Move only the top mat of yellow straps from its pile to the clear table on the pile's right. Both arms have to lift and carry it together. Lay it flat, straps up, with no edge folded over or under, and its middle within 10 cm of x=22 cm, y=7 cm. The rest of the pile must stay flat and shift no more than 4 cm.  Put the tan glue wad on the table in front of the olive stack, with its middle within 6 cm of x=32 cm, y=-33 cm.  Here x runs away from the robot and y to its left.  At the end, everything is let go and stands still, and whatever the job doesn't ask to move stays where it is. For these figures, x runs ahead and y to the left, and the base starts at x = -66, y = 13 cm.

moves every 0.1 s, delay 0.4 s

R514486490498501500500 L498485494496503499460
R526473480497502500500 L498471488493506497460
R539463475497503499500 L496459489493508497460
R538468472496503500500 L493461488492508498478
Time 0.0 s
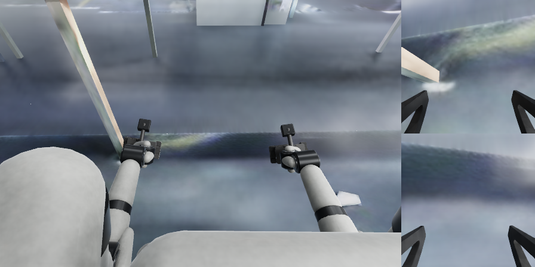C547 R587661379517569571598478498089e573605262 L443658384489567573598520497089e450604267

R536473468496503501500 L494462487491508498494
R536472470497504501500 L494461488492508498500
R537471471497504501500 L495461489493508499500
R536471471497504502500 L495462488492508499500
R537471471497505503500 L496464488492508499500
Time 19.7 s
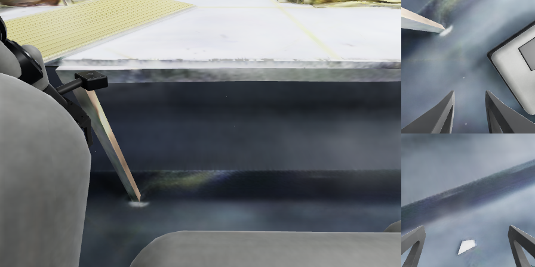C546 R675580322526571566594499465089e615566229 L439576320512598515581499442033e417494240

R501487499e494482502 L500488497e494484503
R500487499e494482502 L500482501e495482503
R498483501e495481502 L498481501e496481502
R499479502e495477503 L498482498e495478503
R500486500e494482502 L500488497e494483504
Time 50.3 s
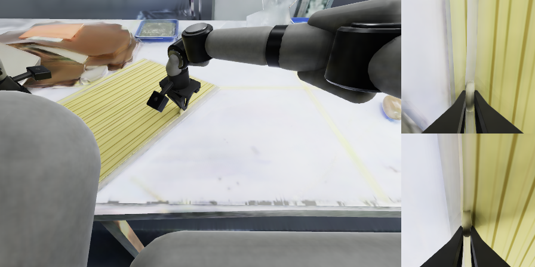C545 R483598372507599512418499558007e548525308 L371599366497596526580518443009e408540272

L499498500
L499498500
L499498500
L499498500
hold
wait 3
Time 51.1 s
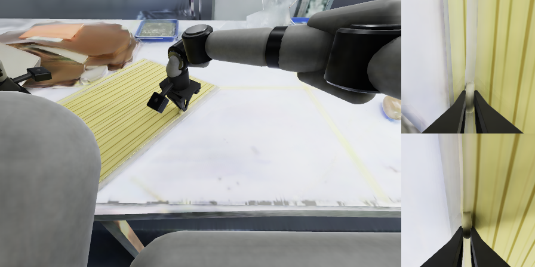C545 R483599372507599511418499558007e548525308 L371599365498597526580517443009e408539271

hold
R500488501 L500488500
R500478501 L501477500
R500465502 L502466499
R500455504 L502458499
R502447504 L505451499
R506443502 L507445498
R520456503 L517457500500499500492
R532471505e519475490 L526470502
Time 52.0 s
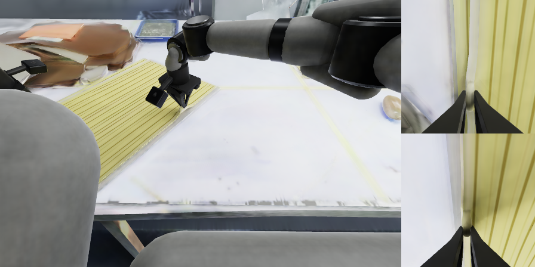C545 R483590371506599510418500558007e549521307 L372589365499597526580517443009e408535270

R539482505e521478489 L533484501499500499492
R539487506 L535493500
R537488507 L537494501498500498492
R534493503 L541495503
R535494503 L542495505
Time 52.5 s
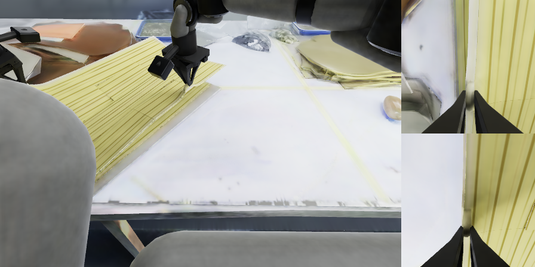C545 R493575371508599508418501557000e556512304 L382573365498597526580517443009e408527269

R536493504 L543497504499501498492
R536494504 L542498504
R520494503e508490493 L527497504
R520494503e506491493 L528497504500502498493
R524492503 L534498503
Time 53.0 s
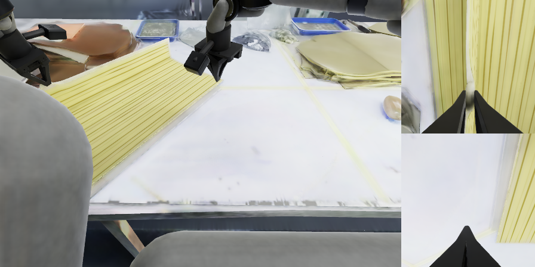C545 R512573373507599509419501558000e567508300 L399572365500597523582514444009e409526270

R534492505 L543497504499502498492
R539495505 L545497505499502497493
R537496505 L544495505
R536496505 L544495505499501498493
R537495506 L544496505e513494516
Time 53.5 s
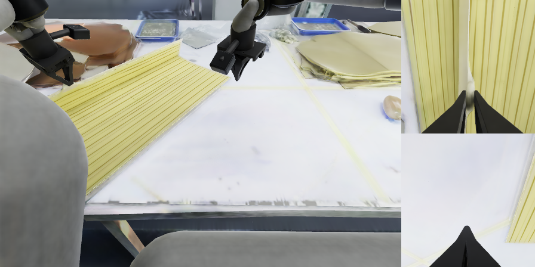C545 R526572374507599509418500557000e574506296 L413572366501597522582512444009e411527274

R537496506 L544495505500502497493
R537497506 L543494505
R521496505 L527498502
R520495505 L530498502498501498493
R526495505 L534498501
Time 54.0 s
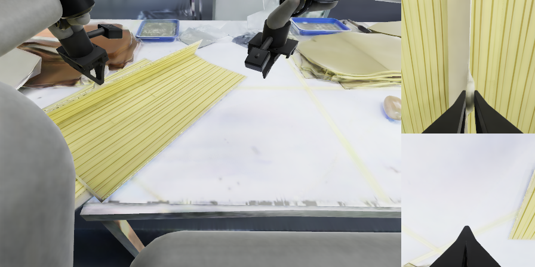C545 R545572375508599510418501557000e581505292 L433572368504598521582509443009e416526281

R535496505 L543494503
R540496503 L543492503501502498493
R537496501 L544494500500502498493
R535496501501500500500 L541498498498501498493
R535497499 L541499495
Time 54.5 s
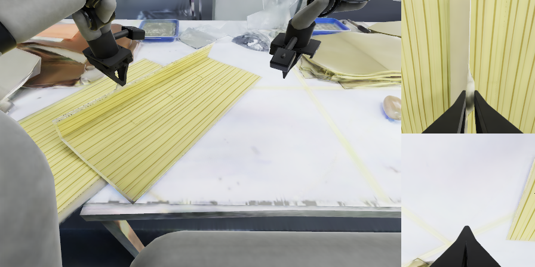C545 R560572376508599510418501557000e585506290 L447573369505598520583507444009e422523287

R535498496 L542497493
R535497494 L541499491499502499493
R535497490 L538501487498501498493e517471499
R532498486 L537499483e517463493
R532499484 L535491484
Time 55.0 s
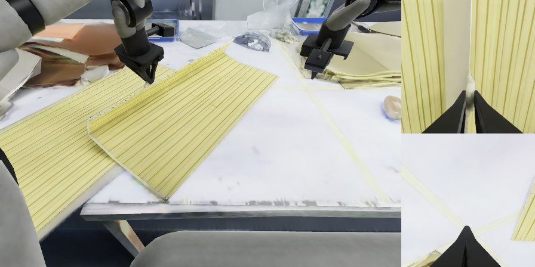C545 R578572374508599509418502557000e591507287 L467572368507598519582505443009e430519292

R530506482 L535496485502501498493
R527511482 L532508482
R525514482 L529512481
R517522488 L522518487
R508529495 L513524495
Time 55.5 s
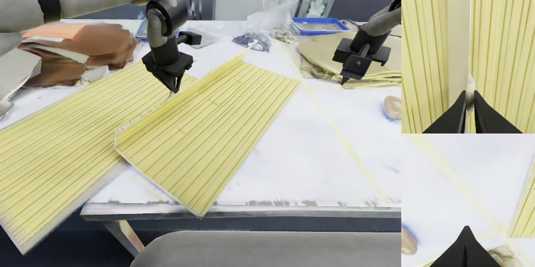C545 R596573367508599511418500558000e597507281 L483574360510598518583502444008e436510292

R501531497 L507529496499501499493
R500526499e507512501 L503529496e509500504
R500518502e506510501 L500525496e512495502
R501514502 L499517499
R501510502 L503507503
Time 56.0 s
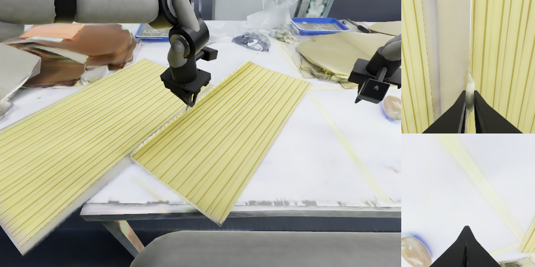C545 R604586361508599510418501557000e601509277 L492584356511598518582501443008e441505291

R499503503 L501505501
R499503504 L501506499e514489500
R499503504 L501509499e517487500
R498505504 L502505500
R498505504 L506501502
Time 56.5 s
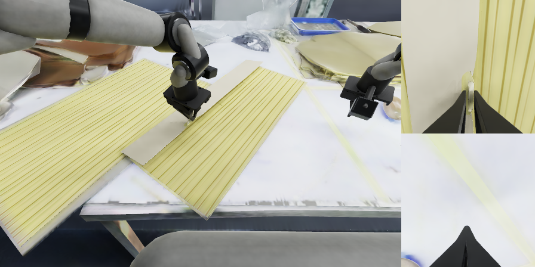C545 R604594360508599509418501557000e603513277 L491592355511598518582501443008e444506292

R497505504 L503506500
R497505504 L502507499e513493501
R497502504501500500527 L501505499499501500520e512492500
R497499503501500500527 L502499499499501501520
R497498504501500500521 L504496501500501500516
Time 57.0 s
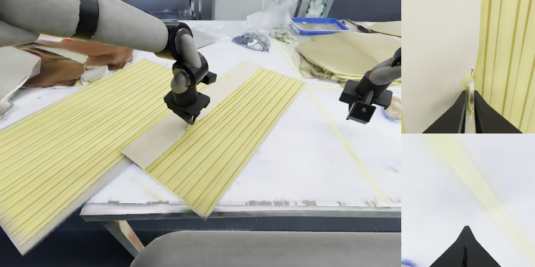C545 R605597360508599510418501558000e603515278 L491596355511598518582502442008e447504292

R497498504 L502499498
R498497504 L502499498
R497497504 L502499498
R497497504 L501499498
R498498503 L501499498
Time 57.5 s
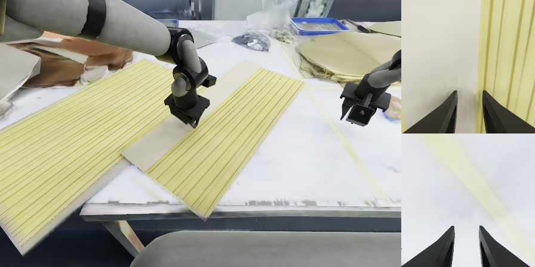C545 R605598360508599510418501558026e603515278 L491599355510598517582502442026e450503293

R499498501
hold
R500498501
hold
hold
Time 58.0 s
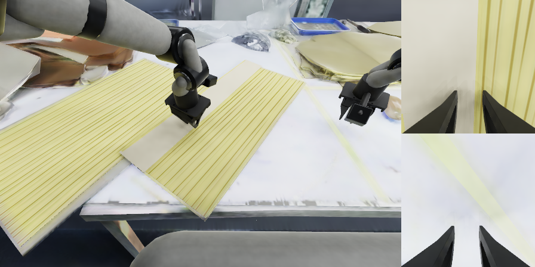C545 R605598360508599510418501558026e603515278 L491598355511598517581501442026e450502292

hold
R500484500 L499484500
R500469500 L499469500
R501454500 L500454503
R502444502 L502447504
R504453501 L501456503
R505466499 L500467502
R503483497 L499483501e505489493
